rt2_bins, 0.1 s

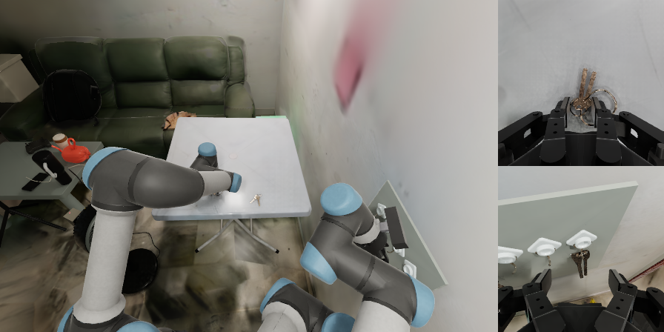R 169 -394 353, -15 -63 -76, -97 24 0, 70. L 661 136 20, -1 1 -100, 35 -93 -1, 26. Camera -65 -12 975, 68 -3 -73, -4 -100 1

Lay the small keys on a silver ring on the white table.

0 128 128 128 128 128 128 45 128 128 128 128 128 128 255
